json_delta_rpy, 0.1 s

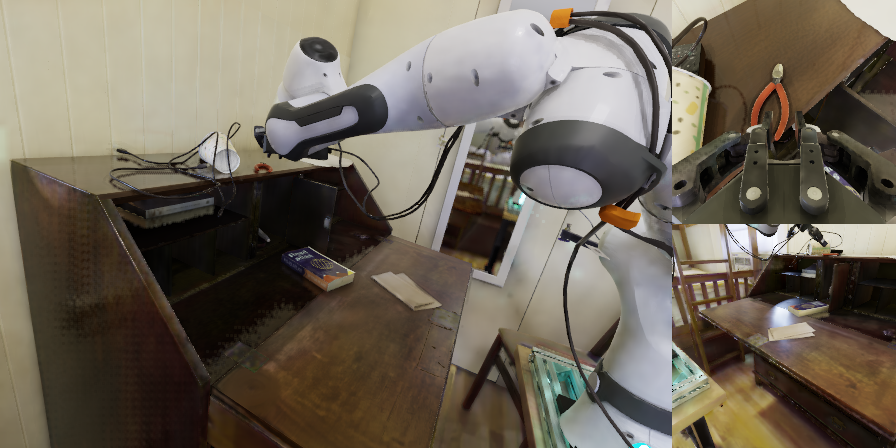R 810 -158 302, 54 -54 -65, -72 -69 -1, 26. Camera 341 583 428, 32 -89 -32, -91 -39 17

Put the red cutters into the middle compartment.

{"arm": {"position": {"x": -0.2, "y": -0.5, "z": -0.9}, "rotation": {"roll": -0.2, "pitch": 0.1, "yaw": 0.1}, "grip": 0.30}}
